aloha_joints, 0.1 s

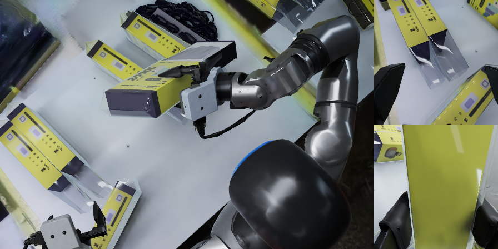R joints -94 -69 43 -45 97 61 -28, 274 -7 283, 68 62 -40, 71 -40 58, 42. L joints 1 51 53 -38 -18 80 -67, 227 270 185, 72 -33 -60, -39 -92 4, 82. Camera 80 114 1017, 16 -14 -98, -66 -75 0
[0.018, 0.895, 0.918, -0.668, -0.313, 1.401, -1.162, 1.00, -1.646, -1.203, 0.744, -0.792, 1.691, 1.058, -0.481, 0.52]

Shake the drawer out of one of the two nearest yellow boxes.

[0.018, 0.895, 0.918, -0.668, -0.313, 1.401, -1.162, 1.00, -1.614, -1.049, 0.943, -0.863, 1.689, 1.210, -0.844, 0.00]
